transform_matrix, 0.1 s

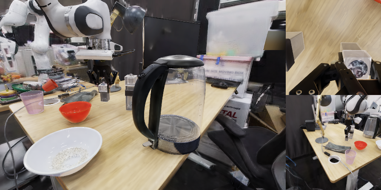R 589 -5 78, 1 0 -100, -36 93 0, 38. Camera 126 -435 268, 85 43 -32, 46 -89 2
matrix: -0.934 -0.356 0.009 0.589 -0.356 0.935 0.002 -0.005 -0.010 -0.001 -1.000 0.078; gripper: 0.038

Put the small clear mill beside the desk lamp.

matrix: -0.936 -0.351 -0.002 0.584 -0.351 0.936 -0.004 -0.002 0.004 -0.003 -1.000 0.088; gripper: 0.000
